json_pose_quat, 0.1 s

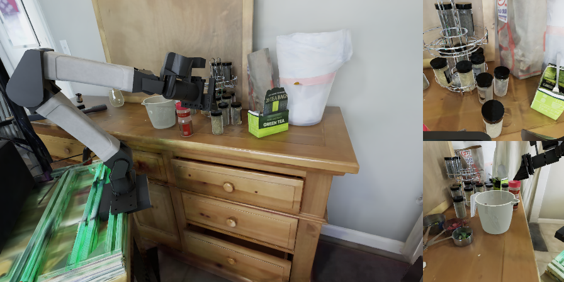R 322 85 124, 76 56 -34, 59 -80 0, 74. Camera 119 -593 355, 26 85 -46, 94 -33 -8
{"arm": {"position": [0.322, 0.085, 0.124], "rotation": [0.180, -0.779, -0.256, -0.544], "gripper": 0.074}}

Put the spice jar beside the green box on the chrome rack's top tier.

{"arm": {"position": [0.353, 0.101, 0.109], "rotation": [0.172, -0.773, -0.246, -0.559]}}
